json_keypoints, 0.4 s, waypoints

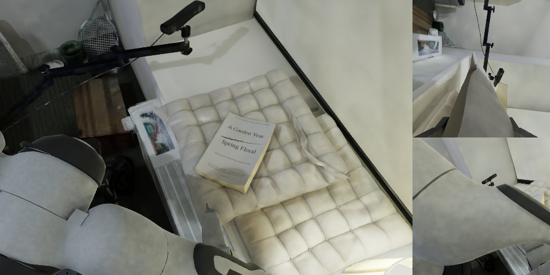R 498 -100 102, 9 100 1, -11 0 99, 32. Camera 419 -383 938, 12 51 -85, 97 -23 0
{"arm": {"points": [487.0, -219.2, 100.0, 501.0, -99.6, 75.6, 495.3, -99.8, 127.5]}}

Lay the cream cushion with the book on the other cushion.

{"arm": {"points": [494.7, -261.7, 102.3, 501.6, -141.5, 100.7, 499.4, -142.8, 120.6]}}
